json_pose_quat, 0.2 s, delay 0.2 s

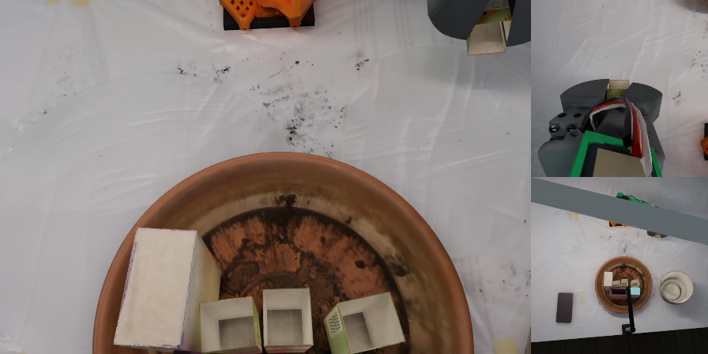R 111 175 91, 18 27 -95, -15 -94 -30, 25. Camera 363 -8 359, -42 -1 -91, 4 100 -3
{"arm": {"position": [0.111, 0.175, 0.091], "rotation": [0.144, -0.983, 0.087, -0.078], "gripper": 0.025}}

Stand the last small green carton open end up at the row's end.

{"arm": {"position": [0.136, 0.173, 0.104], "rotation": [0.191, -0.970, -0.026, -0.151], "gripper": 0.014}}
